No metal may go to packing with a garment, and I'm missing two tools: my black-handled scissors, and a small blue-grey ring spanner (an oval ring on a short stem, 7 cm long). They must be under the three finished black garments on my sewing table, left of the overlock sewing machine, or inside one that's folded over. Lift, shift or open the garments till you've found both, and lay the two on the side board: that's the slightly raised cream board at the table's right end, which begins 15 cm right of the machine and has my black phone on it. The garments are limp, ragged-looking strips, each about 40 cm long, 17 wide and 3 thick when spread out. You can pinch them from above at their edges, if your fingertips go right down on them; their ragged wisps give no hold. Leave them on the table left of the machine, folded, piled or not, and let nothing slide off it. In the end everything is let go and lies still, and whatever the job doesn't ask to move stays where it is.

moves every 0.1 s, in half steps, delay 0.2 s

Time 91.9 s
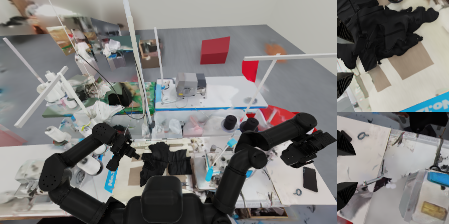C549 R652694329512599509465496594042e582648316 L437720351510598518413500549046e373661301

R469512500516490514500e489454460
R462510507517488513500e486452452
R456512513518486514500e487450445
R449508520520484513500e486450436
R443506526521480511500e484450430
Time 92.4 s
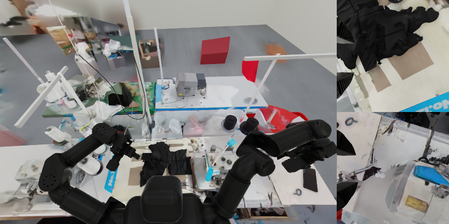C549 R644697329500598521458481589042e579637306 L437720351510598518413500549046e373661301

R439496534520478506500e482452422
R432490538521478503500e483456416
R427480541523478502500e482462412
R424472541522480501500e483470409
R425466538520480497500e484476406
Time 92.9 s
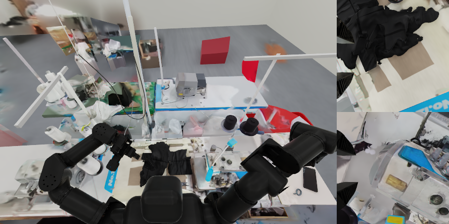C549 R627696338491592537443464574042e574626285 L437720351510598518413500549046e373661301

R423458532519480493500e481482406
R423452527518482491500e481488406
R425450519517486489500e480494408
R429450511517488489500e482500412
R434452504514490489500e484506418
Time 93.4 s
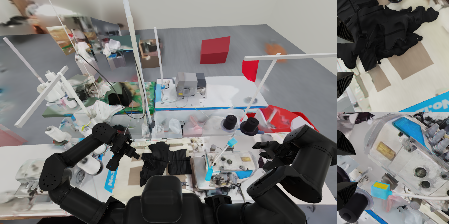C549 R610686344492587549431460560042e570622263 L437720351510598518413500549046e373661301

R441456499511492488500e488510428
R447460495510492489500e488512436
R457466492508494490500e489512445
R466474491506496491500e491512456
R474482493506498494500e493510467
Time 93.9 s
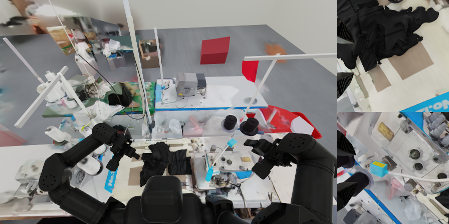C549 R597676343498583556424463553042e567624247 L437720351510598518413500549046e373661301

R483488496e496506482
R492496498e499502494
R497500499
hold
hold
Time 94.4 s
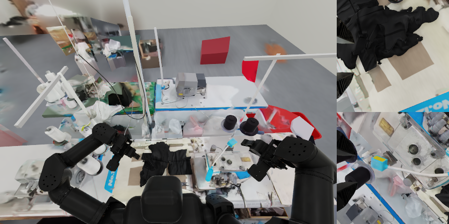C549 R595674342499582557423463552042e566625243 L437720351510598518413500549046e373661301

hold
R496498505e501500502
R478498518503496501500e499498506
R453498539505494504500e497494511
R427500553503492508500e496492519
R409504562502492511500e493488526
R392510568504492514500e489488528
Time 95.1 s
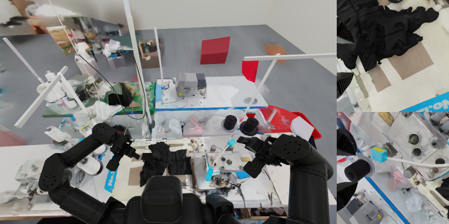C549 R586673349495580560422459548042e565624244 L437720351510598518413500549046e373661301

R377518568501494516500e487486532
R364526562496496519500e485486536
R356538553492498521500e483486541
R354552538486502523500e481486541
R357566521479506523500e482488542
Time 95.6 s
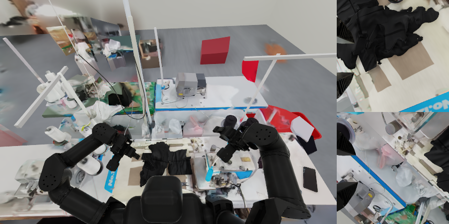C549 R554676367480577560429446546042e562621253 L437720351510598518413500549046e373661301

R364580505473508521500e483490544
R373594485468512520500e481490545
R385604463463514516500e480492543
R398612443458516512500e482494542
R414612427454518510500e483496544
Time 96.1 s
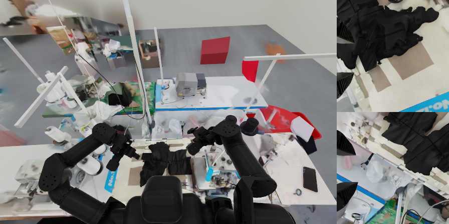C549 R519698366469585542449448569042e557618264 L437720351510598518413500549046e373661301

R429612413451518505500e483496541
R447604404453516501500e484498538
R460594398454514498500e486500535
R472582399457514496500e486500530
R481566406464512495500e488500526
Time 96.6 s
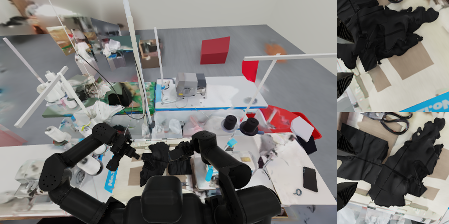C549 R505722346470594513463476590042e553618272 L437720351510598518413500549046e373661301

R488552418471510495500e491500520
R492536439478506495500e493500516
R497520462486504497500e496500512
R498508485494502499500e499500506
R500504496
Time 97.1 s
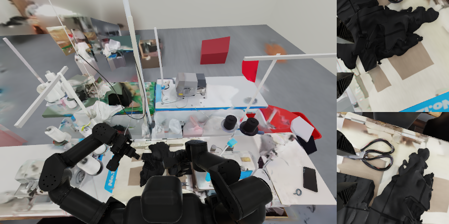C549 R502733328474596493471499596042e551618276 L437720351510598518413500549046e373661301

hold
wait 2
R500506500e505502511
R499520498497498499500e509504530
R497542492494496499500e516510556
R495562489493494500500e522520581
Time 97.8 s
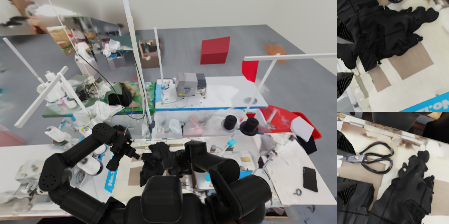C549 R502735328474596492471500596042e553619281 L437720351510598518413500549046e373661301

R492574484492492503500e528530598
R488584477490492504500e534544611
R485588472492494505500e537558616
R478588469494494509500e539572615
R476584465493494511500e540584605
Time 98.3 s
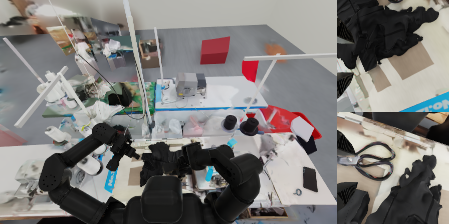C549 R500754325473595486465504594042e560628302 L437720351510598518413500549046e373661301

R473578465494496513500e538590594
R474570469497500511500e536592579
R476558473497502511500e532586562
R478546476497502511500e529576546
R484534482500502507500e522560531
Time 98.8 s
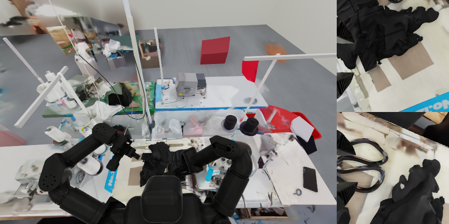C549 R494772319465592484463502593042e568647324 L437720351510598518413500549046e373661301

R490520488500500504500e513536518
R494506494e506514506
R499502498
hold
hold
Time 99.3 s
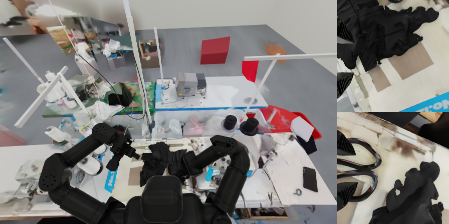C549 R492777316461591484464500593042e572657329 L437720351510598518413500549046e373661301

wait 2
R498502501501500502507
R497504499500500500507
R498506497498502501505
R497506499
R497506502
R498506504
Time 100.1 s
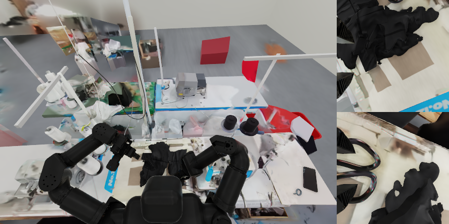C549 R492778316461591484464500593048e571658330 L437720351510598518413500549046e373661301

R497508502
R498506501
R498506501
R498506504
R497506502
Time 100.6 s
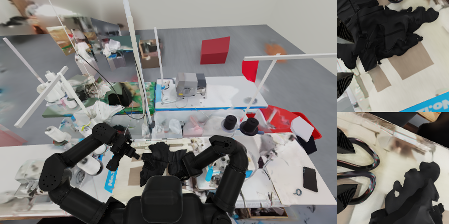C549 R491779316460590484464500593048e571659331 L437720351510598518413500549046e373661301

R497506502
R497506502
R497506502
R497506502
R497504502
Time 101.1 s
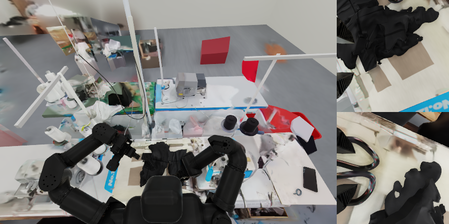C549 R491781316461591484464501593048e570660332 L437720351510598518413500549046e373661301

R497506502
R497506502
R496506500
R500500500
R500500500
